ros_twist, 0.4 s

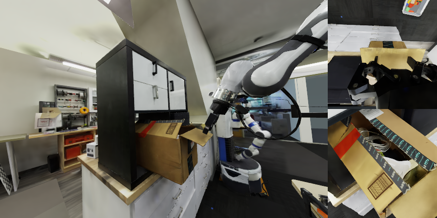R 485 -9 264, 47 0 -88, 0 100 0, 88. Camera 371 518 373, 58 -82 4, -81 -58 -5

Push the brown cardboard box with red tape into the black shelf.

twist: {linear: {x: 0.000, y: -0.001, z: -0.009}, angular: {x: 0.00, y: -0.01, z: 0.00}}
gripper: {position: 0.088}
